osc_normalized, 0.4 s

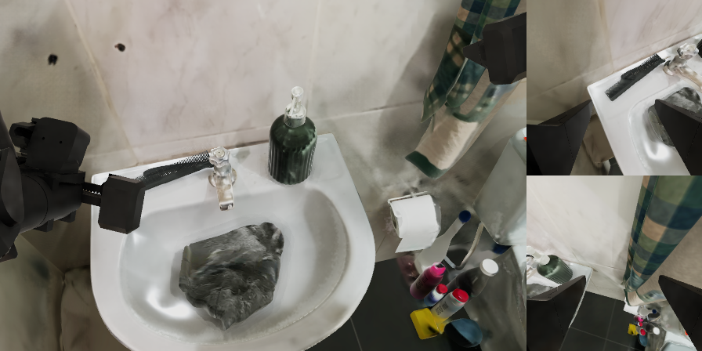R 351 -314 264, 73 -1 -68, -1 -100 -1, 86. L 492 198 120, 52 -39 -76, -65 -76 -5, 72. Camera 131 131 579, 48 -26 -84, -47 -88 0

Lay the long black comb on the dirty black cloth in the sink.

[0.000, 0.000, 0.000, 0.000, 0.000, 0.000, -1.00, 0.068, -0.058, -0.090, 0.018, 0.025, -0.101, -0.67]
